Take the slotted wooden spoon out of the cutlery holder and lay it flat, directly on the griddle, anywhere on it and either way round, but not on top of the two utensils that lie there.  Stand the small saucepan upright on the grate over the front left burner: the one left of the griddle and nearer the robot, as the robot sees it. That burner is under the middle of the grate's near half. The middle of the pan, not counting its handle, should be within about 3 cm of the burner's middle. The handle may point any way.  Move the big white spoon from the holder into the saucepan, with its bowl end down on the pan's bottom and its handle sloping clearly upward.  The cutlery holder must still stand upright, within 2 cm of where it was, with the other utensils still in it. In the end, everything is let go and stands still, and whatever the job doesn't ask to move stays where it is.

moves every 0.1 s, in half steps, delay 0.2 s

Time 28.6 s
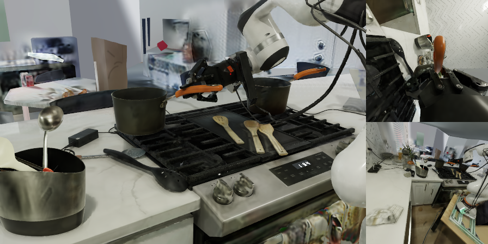C519 R503552484418526450469405501022e592489413

R661518458502506501490
R643532465
R628542469
R604550474
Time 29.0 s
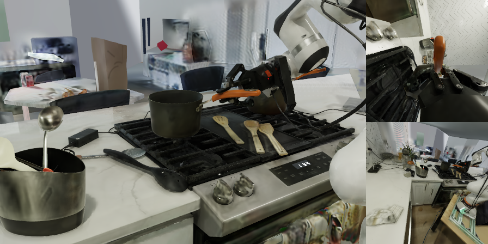C519 R531555481414527457469405502022e598486404

R586552479
R556554481498494504490
R536552483498494504490
R522544481498494504490
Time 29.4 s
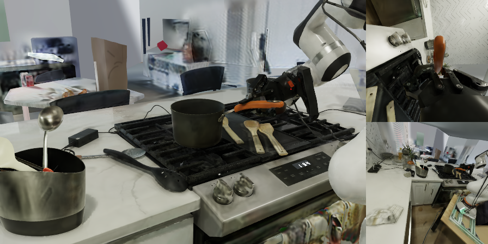C519 R546563480413528459468405501022e600486406

R514536482499494502490
R514522484
R514512484
R512504483501496498523
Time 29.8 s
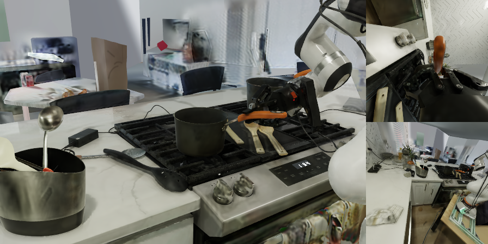C519 R548570480413526458470405502022e601487410

R512500483501496498523
R512500483501496498523
R512500483499496497516
R512502483499496497507
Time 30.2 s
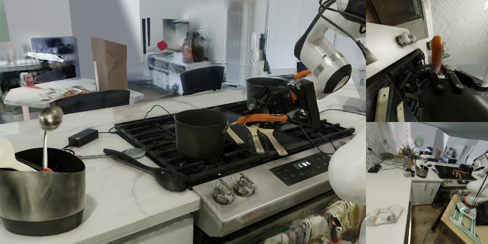C519 R548571480413526458471404502032e601488411

R511504485
R508506488
R501506492
R499506493
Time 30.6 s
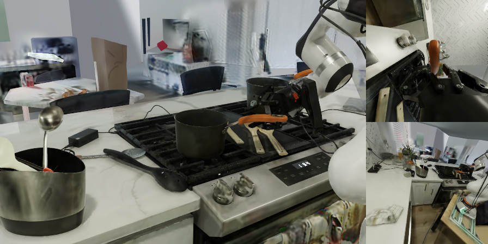C519 R549570479414526457470405501044e601487410

R498504495
hold
hold
hold
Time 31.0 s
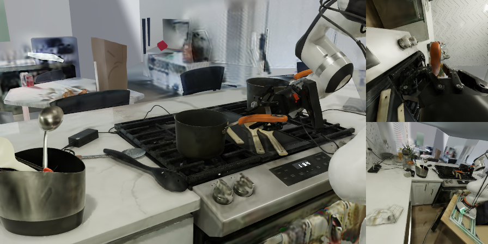C519 R549571478414527456470405502044e601487410

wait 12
R508500526
R518496548
R534490585
R546486617
R541446604509494495500
R531408577516488488500
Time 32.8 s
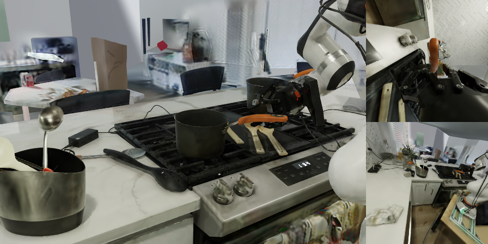C519 R551570481414528458469405500044e601488411

R511378538526482481500
R496358509533482475500
R460380471535484476488
R429410442533486475488
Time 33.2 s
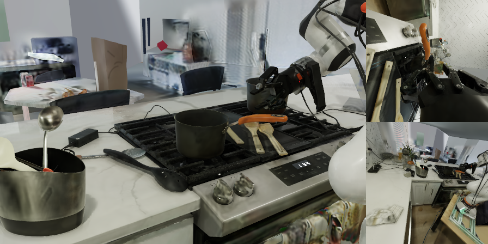C519 R556561494416535459466407489044e602489415

R397454417530488476491
R376490401529490478500
R366510388529492480500
R367518381529494480500
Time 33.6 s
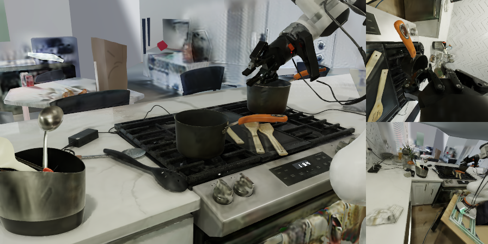C519 R548544489424552461458415467032e599484400

R371518381529494480500
R373514382531496479500
R376512385531496479500
R376512385531496479500
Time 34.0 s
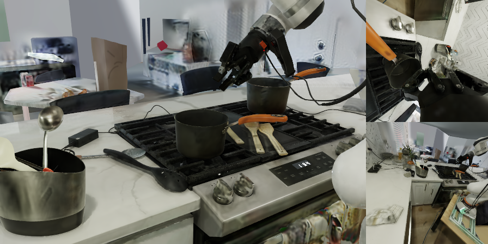C519 R524544471433566466454427449032e597483379

R377512388531496479500
R375512392531496481500
R376510396532496482500
R375510398532496482500
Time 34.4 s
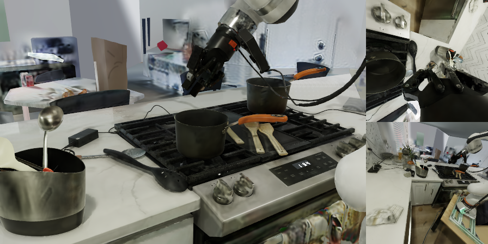C519 R503545453441577476452442435032e598484364

R372510399531496481500
R370510398531496481500
R365506400530494483500
R360500402530494483500
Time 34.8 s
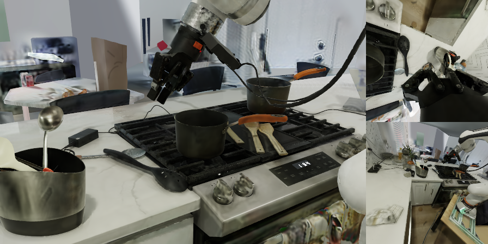C519 R484546437449585488450460423032e598487356

R355502407527494484500
R347506410523494484500
R341520420519494487500
R335530433514494489500
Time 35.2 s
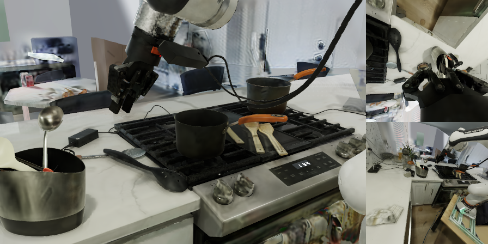C519 R468547422457590502451478416032e596488353

R338540445509496491500
R373522465
R399506472491498500500
R411490484489498504500
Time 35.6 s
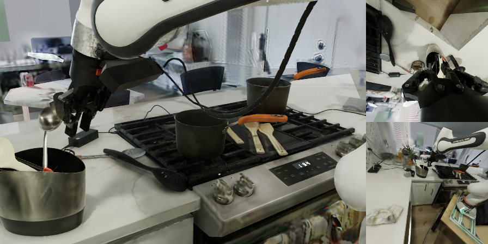C519 R447556408467592519453501411032e584487363

R427484487486500507500
R429488482482502507500
R432500481482502501500e441538636
R452504485486504498500
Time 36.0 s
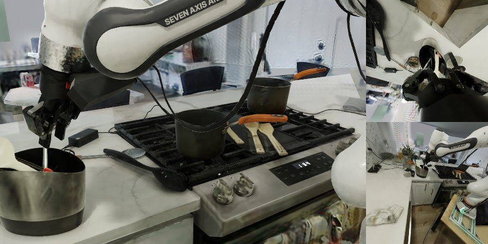C519 R436558405466591523456506410032e577486385

R469502491488506497500
R484494502490506498500
R493488510493508497500
R496488514495508498500
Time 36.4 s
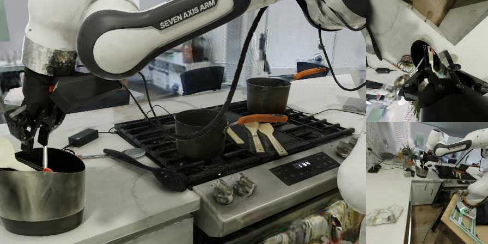C519 R430559401465592518458502409032e572489397

R496490514495508498500
R495492511496506498500
R495496506
hold
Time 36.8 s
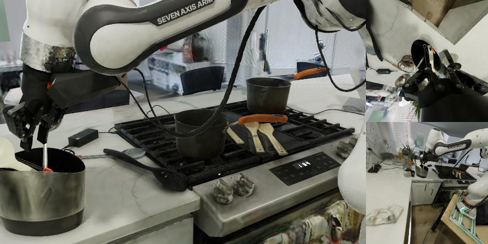C519 R429558402466592518456501410032e571490398

hold
hold
hold
hold
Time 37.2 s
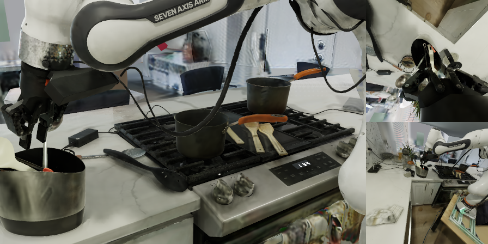C519 R428558403467593517455500411032e570490400

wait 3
R497526507500494500500
R492552512500486500500
R486584516500478500500
R477608516497470501500
R474600510497474503500
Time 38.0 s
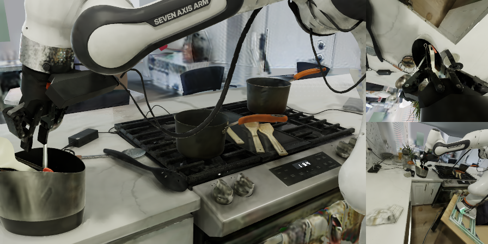C519 R428561404467593517456501410032e569491401

R474582504497480503500
R475560498497486503500
R476544494498490504500
R482526492498492505500
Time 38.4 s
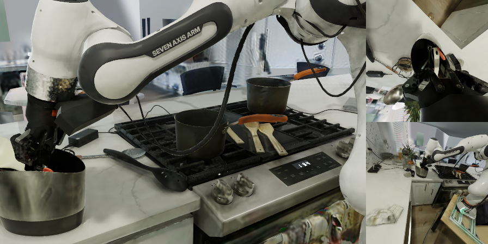C519 R426574408467593514464501407032e566495408

R484514491498494505500
R488506492498496505468
R489502495498496504468
R490502493498496504470
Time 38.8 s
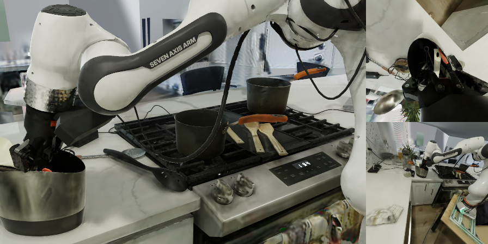C519 R425578407466593514466501406031e564496410

R490502493498496504479
R492502494498496504481
R494504495498496504481
R497504497497496501481
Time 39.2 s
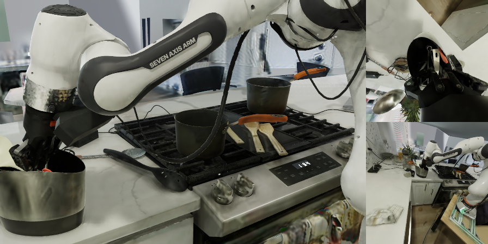C519 R424578407466593513466501406019e564497410

R501506498
R501506498
R501506498
R503506499e501498494
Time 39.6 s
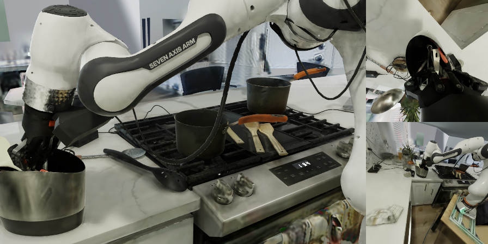C519 R423578407464593513467500406019e564497410

R503506499e501498494
R503506499
R503506497
R505506498
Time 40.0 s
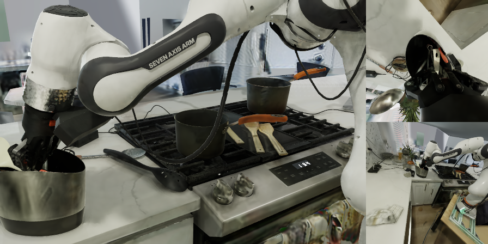C519 R423578407464593512468500405019e564497410

R505506498
R505504498
R505504498
R505504498
R505504498
R505504498
R505504498
R505504498
R505504498
R497492503
R488480508
R486450511
R488418512
R502384516
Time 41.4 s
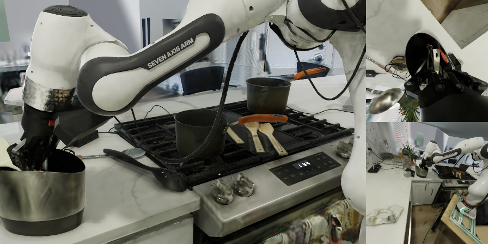C519 R422578407463592511469499405019e563497410

R518360514
R556356516503504497490
R591362521504504495490
R604392522507504494490
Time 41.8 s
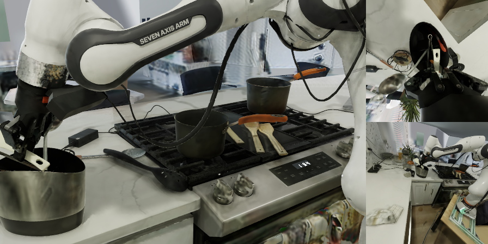C519 R420565409462592509469496405019e565496408

R604426522512506492490e579438349
R581470514514506489490e551456367
R559496511516508488490
R541506505516506489490
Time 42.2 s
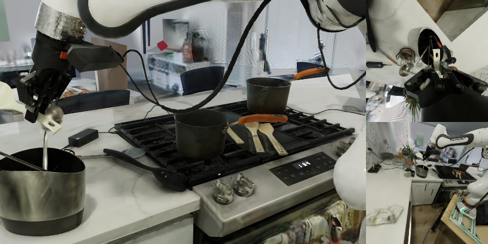C519 R429547411460591505470492405019e574489400

R530502502510506491490
R523498502507504494490
R521496503506504496490
R517496501504504495490
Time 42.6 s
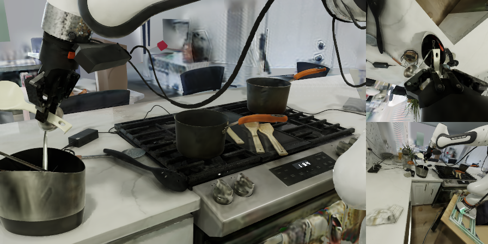C519 R433548412462592509469497405019e577487392

R515496500506504496490
R509498500
R506500501
hold
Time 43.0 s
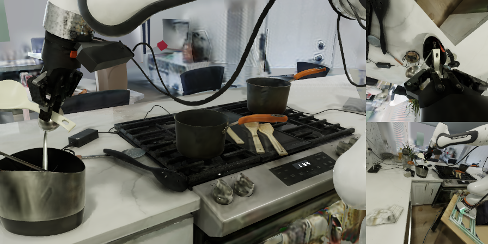C519 R435547412464593512468500405019e577486388

R500502504
hold
hold
R495500496
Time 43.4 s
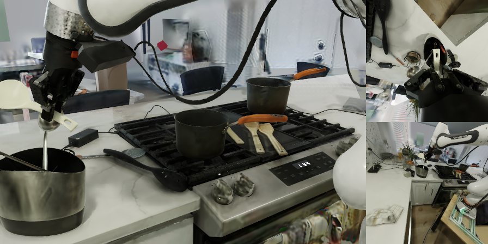C519 R435547412465593513467501406019e578486387

R496500494
R496500494
R496500494
R495500496
R495500496
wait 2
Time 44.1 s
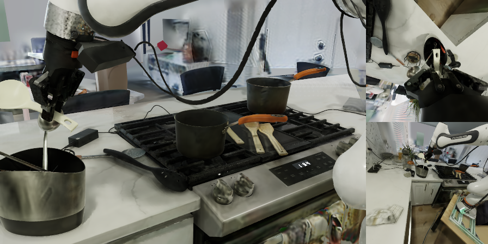C519 R435547412465593513467501406019e578486387

R497498503
R497496503
R497496503
R497494501
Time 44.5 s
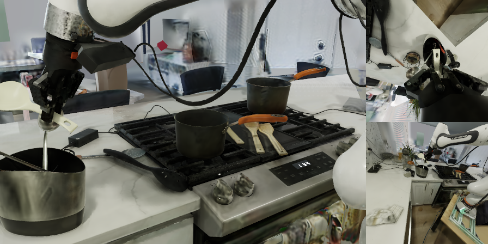C519 R435548412465593512467500406019e577486387

R499496502
hold
hold
hold
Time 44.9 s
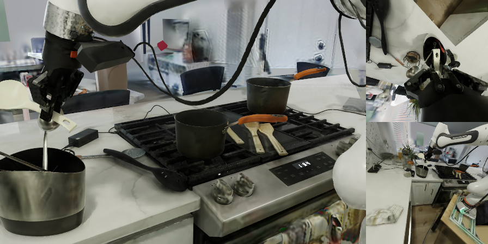C519 R435547412464593512467500406019e577486388

hold
R520500518499496493490
R539498535500492485490
R577496567501482472490
R606490591500476461490
R627486607501472454490
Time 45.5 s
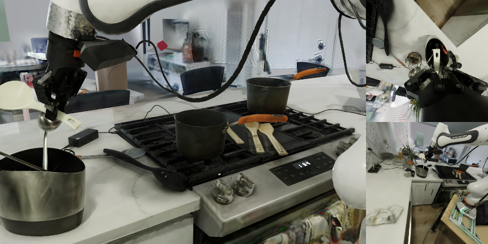C519 R438548415468594512468502405019e578486388

R634482612500470452490
R635482611500468452490
R633484610498466451490
R631490609497466453490
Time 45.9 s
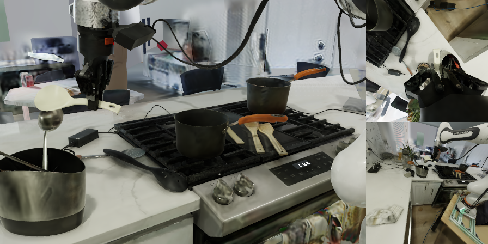C519 R456547432490599512480509403019e578486391

R628492610495466452490e493512554
R627496612494466454490
R626496611494466454490
R621500607494468454490
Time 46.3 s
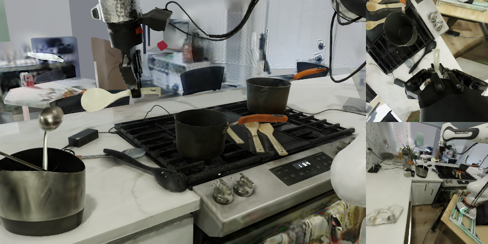C519 R478545451514598514496514401019e579487398

R619500606494468454490
R619504606494468454490
R619504606492468455490
R622506609492470455490
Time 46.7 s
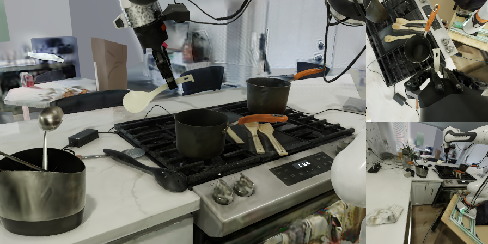C519 R496544468534593517510514402019e579488403

R624506610492470455490
R621512607494470456490e505500504
R619518601493472457490e505498498
R593542577494476464490
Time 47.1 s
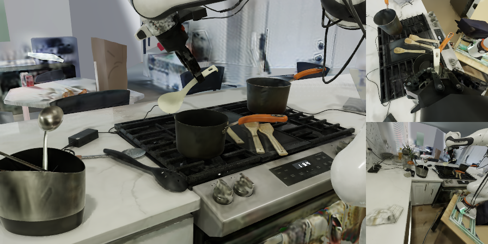C519 R518543488554581523527509404019e579490408

R565562555495478472490
R531594525497482483490
R508616506496484489490
R495628496496488494490
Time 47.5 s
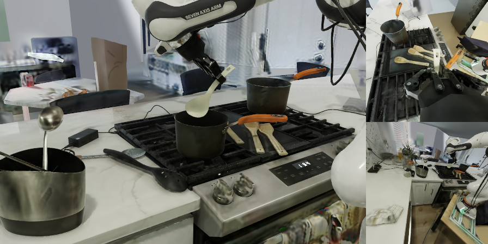C519 R532547501564572526534503406019e580490410

R492632494499492497490
R492612494
R494592495
R495572498
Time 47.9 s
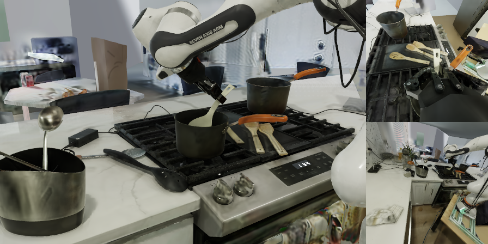C519 R533565502566570528539500408019e580491412

R495560498
R495544498
R495532496
R494522495500496500522
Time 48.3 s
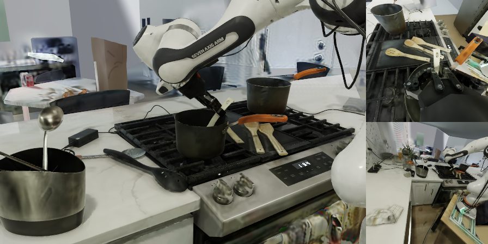C519 R533574502566569528539500408019e580492415

R493518497500496500522
R493516497500496500522
R495518496498498499514
R497516497498498499506
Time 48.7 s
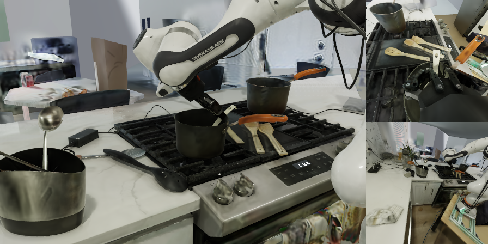C519 R533575502566569529539500408030e580492416

R497512497
R499506497
hold
hold
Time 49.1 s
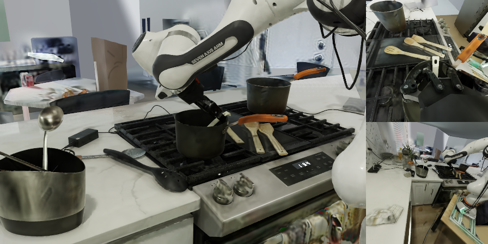C519 R533577501566569529540500408040e579493415

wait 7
R488484492
R476466489
R460438482
R449414473
R454390466
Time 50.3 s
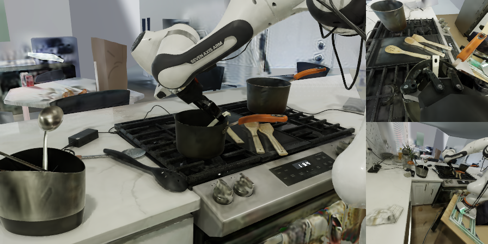C519 R531576501566570529540501409040e579493415

R461376465
R477366468
R490360469495500498500
R499384473494500499500
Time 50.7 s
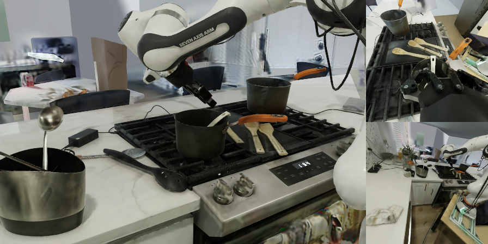C519 R524562497565569531540503408040e577492413

R502408477494500499500
R505446485493498497500
R505472489493498497500
R505490494493500497500
